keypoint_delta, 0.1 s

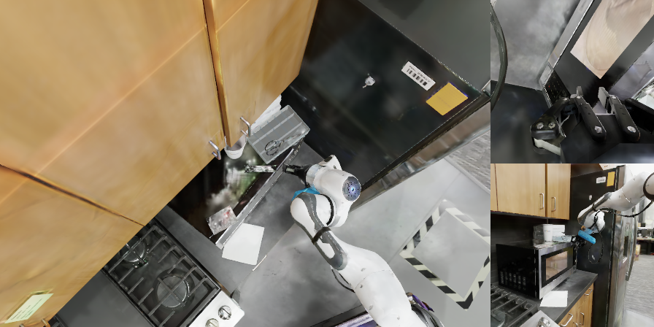R 159 1321 363, -42 82 40, -88 -47 3, 36. Camera 1589, 0 96 28, 100 0 0

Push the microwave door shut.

R492498508499499501500498503
